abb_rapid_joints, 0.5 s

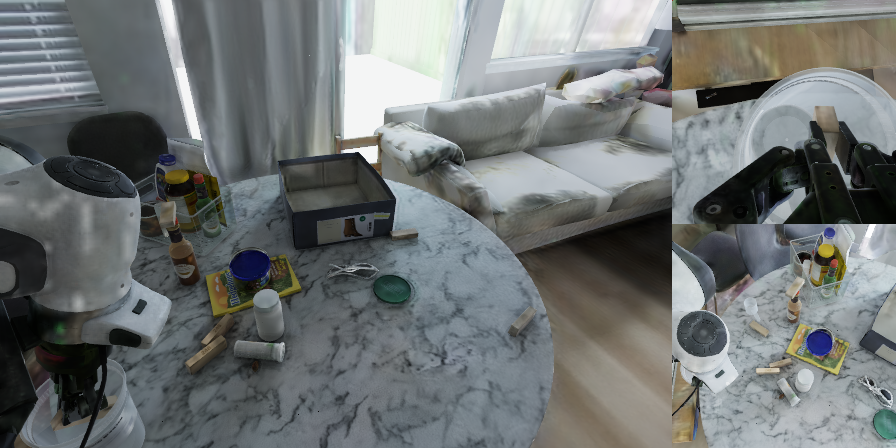R joints -28 -18 1 -163 4 123 -24, 218 -105 118, -35 21 -91, 14 97 17, 15. Camera 237 -516 577, 66 47 -58, 58 -81 0
MoveAbsJ [-28.2,-18.4,1.1,-163.1,3.8,122.6,-24.4], vmax, fine, tool0;
g_MoveTo 15.3;

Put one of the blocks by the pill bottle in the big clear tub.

MoveAbsJ [-27.6,-18.7,1.4,-165.7,4.4,126.4,-24.8], vmax, fine, tool0;
g_MoveTo 3.0;
